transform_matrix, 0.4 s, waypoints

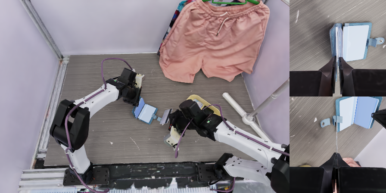R 239 -91 114, 30 58 -76, 36 67 65, 0. L 338 69 74, 28 -39 -88, -46 -86 23, 5. Camera -94 29 904, 49 0 -87, -3 -100 -1
right matrix: -0.885 0.358 0.298 0.239 0.466 0.670 0.578 -0.091 0.008 0.650 -0.759 0.114; gripper: 0.000
left matrix: 0.840 -0.462 0.283 0.338 -0.340 -0.856 -0.389 0.069 0.422 0.231 -0.877 0.074; gripper: 0.005

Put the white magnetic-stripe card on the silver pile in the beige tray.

right matrix: -0.881 0.370 0.294 0.239 0.473 0.677 0.564 -0.094 0.010 0.637 -0.771 0.110
left matrix: 0.777 -0.440 0.450 0.324 -0.470 -0.881 -0.050 0.052 0.418 -0.172 -0.892 0.078; gripper: 0.000
